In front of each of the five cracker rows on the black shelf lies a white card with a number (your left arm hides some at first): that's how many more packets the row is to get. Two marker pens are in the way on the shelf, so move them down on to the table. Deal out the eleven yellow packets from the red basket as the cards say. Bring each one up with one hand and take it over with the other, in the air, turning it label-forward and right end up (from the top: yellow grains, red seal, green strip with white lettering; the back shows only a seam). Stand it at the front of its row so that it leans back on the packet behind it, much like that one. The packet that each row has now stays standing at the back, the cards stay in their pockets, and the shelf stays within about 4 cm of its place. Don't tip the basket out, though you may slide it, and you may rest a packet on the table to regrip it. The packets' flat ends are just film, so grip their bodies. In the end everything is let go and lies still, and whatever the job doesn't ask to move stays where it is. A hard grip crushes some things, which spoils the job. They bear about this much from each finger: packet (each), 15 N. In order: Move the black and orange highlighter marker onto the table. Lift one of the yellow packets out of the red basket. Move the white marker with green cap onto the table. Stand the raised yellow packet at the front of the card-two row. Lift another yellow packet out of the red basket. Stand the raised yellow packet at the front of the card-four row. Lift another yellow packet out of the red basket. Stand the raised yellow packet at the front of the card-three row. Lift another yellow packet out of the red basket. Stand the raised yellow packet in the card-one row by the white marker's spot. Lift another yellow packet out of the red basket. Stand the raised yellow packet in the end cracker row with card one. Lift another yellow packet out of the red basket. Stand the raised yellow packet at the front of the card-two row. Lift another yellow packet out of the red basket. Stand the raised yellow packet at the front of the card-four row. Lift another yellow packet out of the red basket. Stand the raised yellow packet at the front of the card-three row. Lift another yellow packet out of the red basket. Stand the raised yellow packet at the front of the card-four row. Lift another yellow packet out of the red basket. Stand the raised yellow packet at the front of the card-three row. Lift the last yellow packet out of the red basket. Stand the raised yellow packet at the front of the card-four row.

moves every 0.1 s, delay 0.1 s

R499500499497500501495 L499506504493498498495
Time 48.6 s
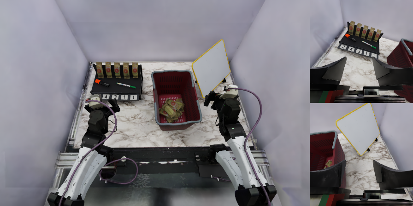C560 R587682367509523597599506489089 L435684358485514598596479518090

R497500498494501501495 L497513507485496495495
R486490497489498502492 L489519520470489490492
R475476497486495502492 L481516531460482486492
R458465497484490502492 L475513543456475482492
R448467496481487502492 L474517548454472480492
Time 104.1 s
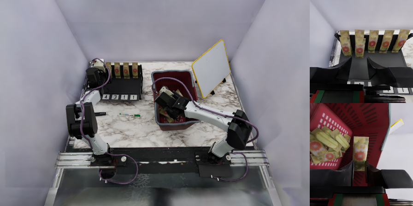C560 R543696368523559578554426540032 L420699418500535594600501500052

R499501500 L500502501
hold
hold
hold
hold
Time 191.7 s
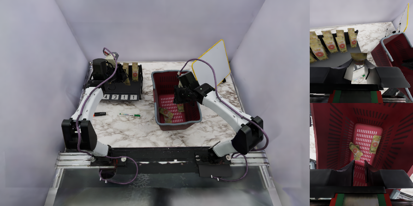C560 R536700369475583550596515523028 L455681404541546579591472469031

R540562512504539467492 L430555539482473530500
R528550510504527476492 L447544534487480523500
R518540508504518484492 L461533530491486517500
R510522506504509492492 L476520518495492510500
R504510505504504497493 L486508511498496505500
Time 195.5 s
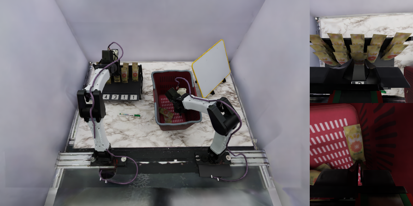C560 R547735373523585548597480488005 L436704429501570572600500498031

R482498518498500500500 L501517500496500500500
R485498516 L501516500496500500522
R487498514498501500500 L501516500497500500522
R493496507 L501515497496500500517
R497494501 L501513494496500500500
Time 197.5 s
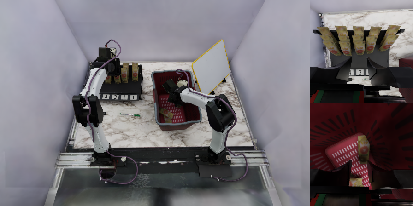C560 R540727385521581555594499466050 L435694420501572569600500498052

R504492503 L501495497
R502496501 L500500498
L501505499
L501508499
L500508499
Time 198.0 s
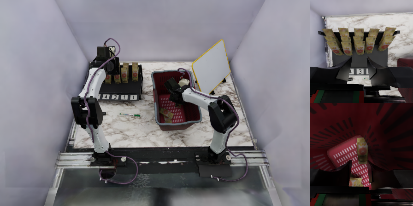C560 R541725386521580557593501464050 L435690419501570571600500498052

L500507499
L501505500
L500503501
L500503501
L500503501
L500503501
R499500506508497498500 L500503501
R498500514517495496500 L500502501
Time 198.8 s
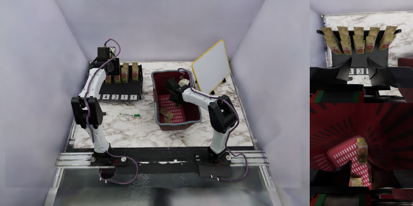C560 R541725387521579557593501464050 L435691419501571570600500498052

R502512511519494494500 L500502501
R502519510519493493500 L500502501
R498520506512494496500 L500502501
R495518503506495497500 L500502501
R494511505503497499495 L500502501
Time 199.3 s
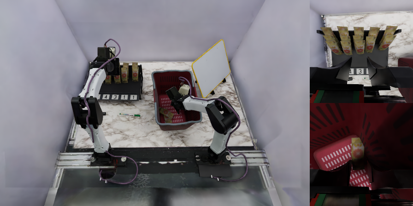C560 R546734386524570567595499468050 L435691419501571570600500498052

R496511503501497498495 L500502501
R498512500499497497492 L500502501
R498511498498497496492 L500502501
R498509499498497496492
R498509499498497497492
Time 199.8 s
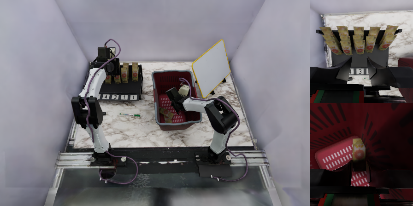C560 R545735387523569569595500468038 L435692419501572570600500498052

R498509499498497497492
R498508499498497497492
R498508499498498497492
R498507499498498498492
R498507498498499498492
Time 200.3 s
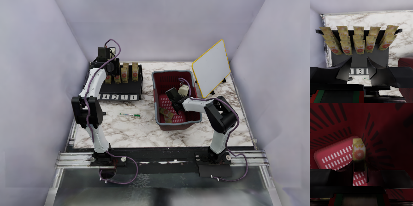C560 R545735387524568569595499469031 L435692419501572570600500498052

R498507498498499500495
R498507498498499500495
R498499497497500501506
R498492497497501501500
R500479493495500498500
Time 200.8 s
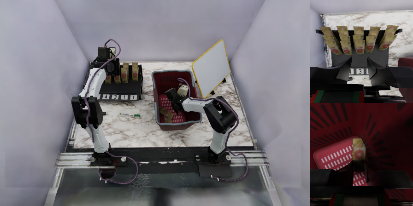C560 R545735387524568570595497470031 L435692419501572570600500498052

R502467489493498495500
R503452484491491487500
R504440479490485480500
R506431472486474469500
R510428466483467460500
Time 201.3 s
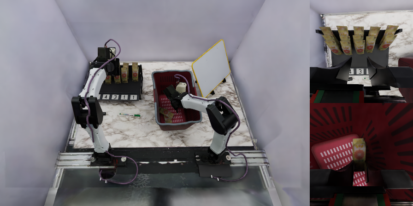C560 R545727383528571564596482479031 L435692419501572570600500498052

R513432462481463454500
R515435461480462452500
R512440466483466458500
R508443473487470465500
R505455484494481480500
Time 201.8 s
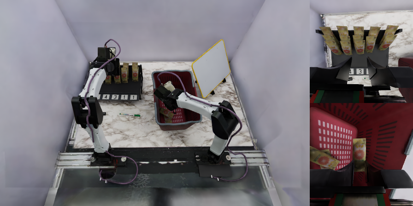C560 R543708373533570563575440528031 L435692419501572570600500498052

R503467492499490491500
R505475497502497498500
R505478499503500501500
R504478499503500502500
R504478499503501503500
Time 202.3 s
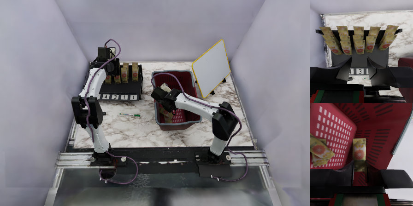C560 R542704371534569564562433540031 L435692419501572570600500498052

R503478499504501503500
R503479499504501503500
R503481499504501503500
R503487499503501502500
R502494499
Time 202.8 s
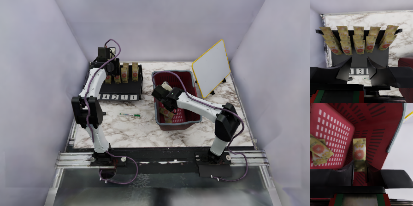C560 R543698371532568566564433538031 L435692419501572570600500498052

hold
R499504500
R498504500
R498504500
R498504500
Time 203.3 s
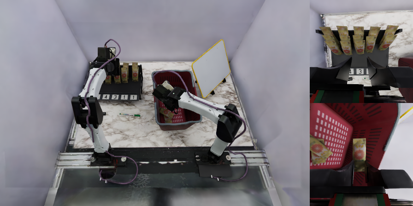C560 R544697371532568566564433537031 L435692419501572570600500498052

R498504500
R499504500
R499504500
R499503500
R500503500
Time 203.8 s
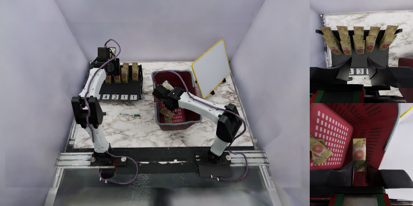C560 R544697370532568566564433537031 L435692419501572570600500498052

R500502500
hold
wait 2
R493495504503499503500 L514500489495500492509
R486491507507498505500 L527500478490500484509
R469475509514494509500 L548491455482497472507
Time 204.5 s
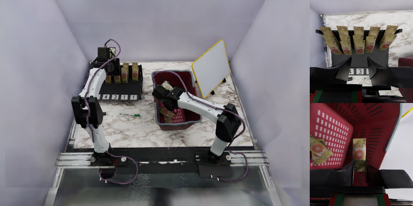C560 R543698370533568566564433537031 L436692418502572569600499498057

R454460510521491513500 L565480436475495462500
R439447507526487515500 L578467424471493457500
R433438503528486517500 L585454416469492455500
R430438502525486521500 L582447417469491457500
R427439502521486526500 L577447419468490460500
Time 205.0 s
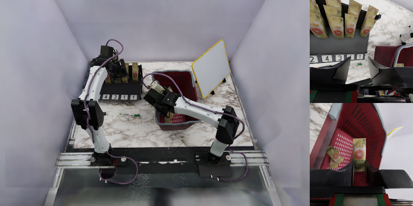C560 R524688370515555582566433533031 L456687402528581551592462510060

R430444512517488528500 L568455427470491466500
R431450519514490528500 L561464435472493471500
R438474515511491514500 L547477451480496480500
R442499506508491500500 L535485464487498487500
R458514495504491492500 L521492474492499493500
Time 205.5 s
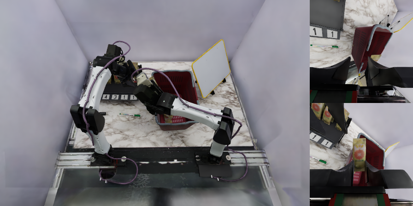C560 R501672373492540591578446530031 L477674385551579534574440530060

R474515490503493491500 L512497478494500496500
R489501495503496496500 L507498482495500497500
R498490501503499501500 L506497485496501498500
R500491503503500502500 L506496486497501498500
R499492503502500503500 L506496486497501498500
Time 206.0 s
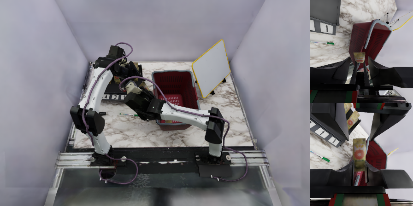C560 R492679370490540591570437535031 L480674382552579532572439533060

R499492503502499503500 L506496486497501498500
R499493503502499503500 L505496487497501498500
R499493502501499503500 L503497489497501498500
R500495502 L501500492497501499500
R502496501 L500503495
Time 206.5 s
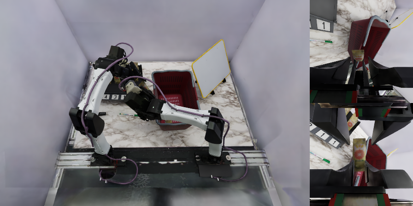C560 R492678371489538592570438534031 L482672379554578532571438533060

R502497500 L499504497
R501497499 L499503499
R501498499 L499502501
R500498499 L500501502
L500501502
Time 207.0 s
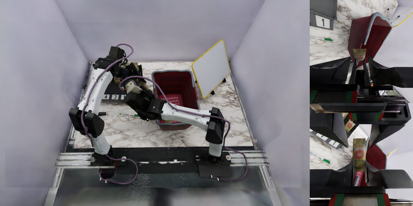C560 R492677371488537592571438534031 L482672378554579529571438534061

R499501499 L500501502
R499502499 L500501502
R499502499 L500501502
L500501502
L500501502
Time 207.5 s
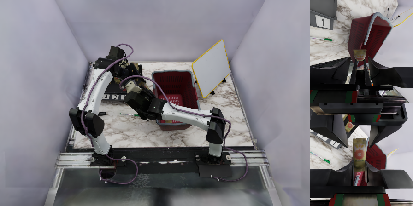C560 R492676371488538592571439535031 L482672378554579529571438534061

L500501502
L502503504502499501500
L505506506503498501500
L513511502503498500500
L520515498503497500500
L519511494503497499500
L515503494504497499500
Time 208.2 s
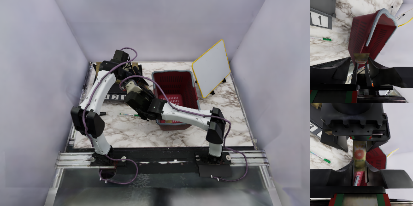C560 R492677371488538592571439535031 L486679376554580526572440536061

L507494499505497499495
L502491502505497499495
L500492503504497500492
L499493503504497500492
L499493503504498500492
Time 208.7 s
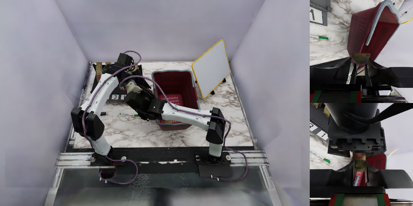C560 R492677370488538592570438535031 L488680374554580526572440536052

L499493503504498500492
L499493503504498500492
L500493502504498500492
L500494501503498499492
L500497501502499499492
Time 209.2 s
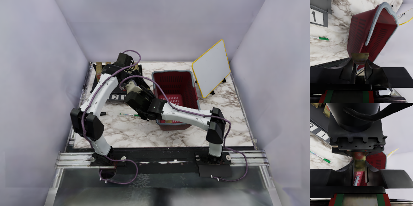C560 R492677370488538592570438535031 L488678375554579530571439535039

L500501501500500500492
L500503501499500500492
L500503502499500500492
L500503501499500500492
L500503502499500500492
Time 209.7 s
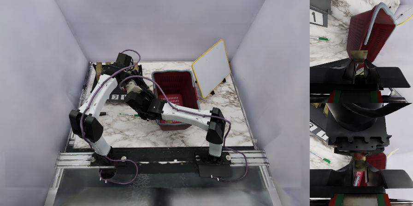C560 R492677370488538592570438535031 L488678375553579531571438534031

L500503501499500500495
L500502501499500500506
L500502501
L501502501
R502499499500501500522 L501503503
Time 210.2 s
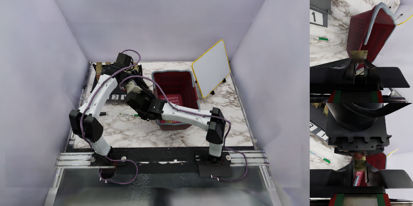C560 R492677370488538592570438535031 L488678375553579531571438534031

R504499498500502501522 L501505504
R507495491500502500518 L501503507500502499500
R510491485500503498500 L501500508502502499500
R512488474497502499500 L497502515504503500500
R511484463495501501500 L493504521506503502500
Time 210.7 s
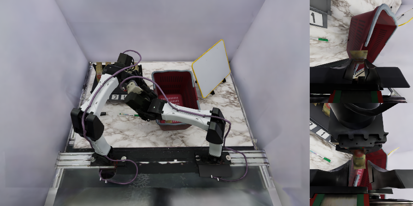C560 R493678369489540591571439535052 L489680376553579529571439535031

R529496469486508509500 L473502528513504507500
R549509479478516515500 L454499533521504511500
R567529488465528522495 L430501540528505519500
R575544492456537528495 L415507546533505527500
R566559492454544529492 L408517545531507533500
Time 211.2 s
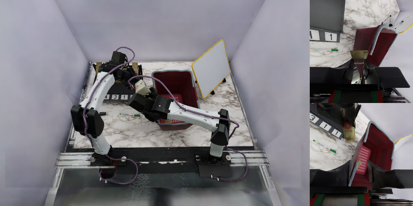C560 R503679361493557582584459535050 L476685387547579540577442525031

R552569487454546529492 L408522545529508536500
R540580483456548525492 L409518545528509538500
R527581483460550526492 L408515546528510539500
R519574485466550523492 L410512545525509538500
R516572488469550520492 L411510544523507537500
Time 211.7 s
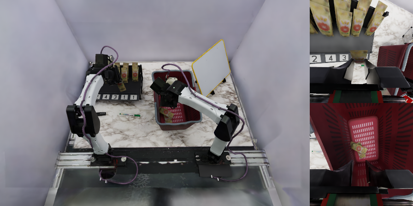C560 R523700362506588547599501486037 L443694402521577561595470506031

R512564492476541514492 L428512538517505531500
R509556495482532510492 L444516532512504525500
R506541496488519504492 L467514523507503516500
R504531495493509501492 L482512515503502509500
R504521495495503499492 L490507508501501505500
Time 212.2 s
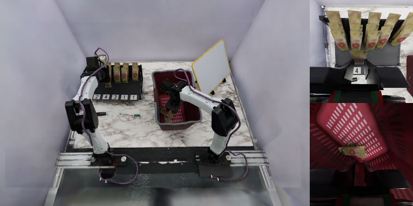C560 R528718361508597523583506444023 L422701413504570571600496498031

R507517493495500497492 L492503503501500503500
R507514493495500497492 L493500502501499503500
R507513492495500497493 L493499502501499503500
R508513492495500497494 L493499501501499503500
R508513492495499497500 L493499501
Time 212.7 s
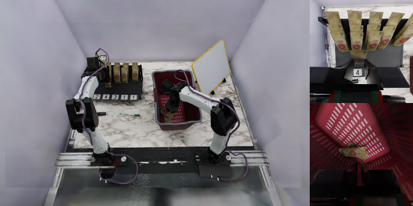C560 R528720361507597523582507443009 L422702414504570571600497497031

R508513492495499497500 L494499501
R507512493495499497500 L495500500
R505508495497499498500 L496501500
R502504497 L498501500
R501501498
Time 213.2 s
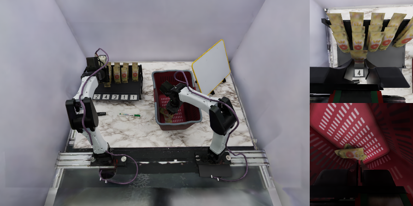C560 R529723360509598519581504442005 L421702414502569572600500498031

hold
hold
R497495503502493502540 L502501504501500499500
R494492505504488503540 L503501509502500499500
R490490509508476506535 L504506515
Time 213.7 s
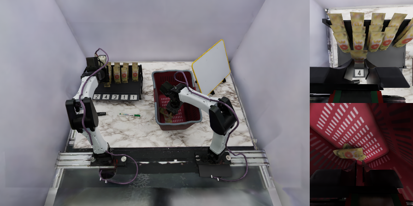C560 R529723360509598519583503444029 L420702415502569572600500498031

R486487512511466509508 L505511521502499498500
R484484513515457510500 L506514518500499498500
R482478516519451512500 L506511514498499498500
R481476518522449512500 L505502511497499499500
R481476518523448512500 L506497509496500499500
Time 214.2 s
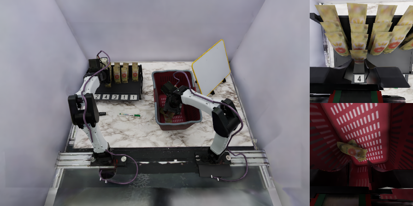C560 R527723361489595528598514489050 L420710418501571570600500499031

R481477518525449511500 L507499507495500499500
R481477517526449511500 L508500504495501499500
R480476516528449511500 L508497503497501499500
R479474516530449511500 L508496503
R479474516531452511500 L508496502
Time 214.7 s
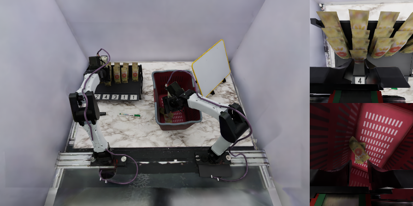C560 R524721364465588533589519542050 L419710420501573568600500499031

R479475515532454510500 L508496502
R482480514529462509500 L508495502499501499522
R484484512526469508500 L508494502499501499522
R487492510518480507500 L508491500500501499517
R490498508512487506500 L508489498
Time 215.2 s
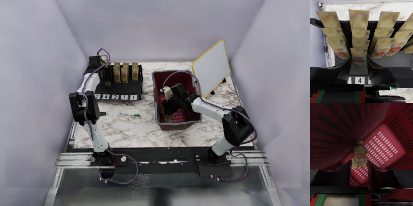C560 R522721366446578532559509580050 L419710421501573568600500499051

R491496507508494505500 L507485490499501499500
R492495506505498505500 L506480484498502499500
R492494505503499505500 L505467475498501499500
R492493505502500505500 L503453468499501500500
R492493505502500505500 L502442470502500501500
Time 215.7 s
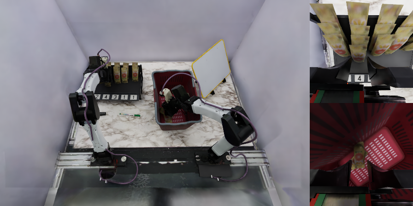C560 R522723366443576531554505584050 L420710417501577564600499499052

R492493505502500505500 L502439475505501501500
R492493505502500505500 L501453485505501501500
R492493505502500505500 L500468493504501501500
R493494504502500504500 L500481495
R495495503501500503500 L500485496
